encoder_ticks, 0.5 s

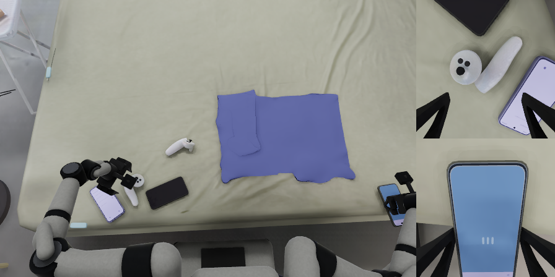R joints 25 70 41 -87 1 50 -74, 262 -658 36, 16 2 -99, 12 -99 0, 77. L joints -38 77 -47 -87 -10 -35 -64, 385 378 83, -6 -22 -97, -87 49 -5, 89. Camera 46 46 1167, 42 0 -91, -4 -100 -2
2331,2842,2514,1053,2054,2617,1201,77,1610,2924,1513,1062,1935,1650,1315,89

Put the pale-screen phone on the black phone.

2344,2853,2536,1040,2056,2622,1185,61,1651,2997,1530,1051,1659,1482,1497,90
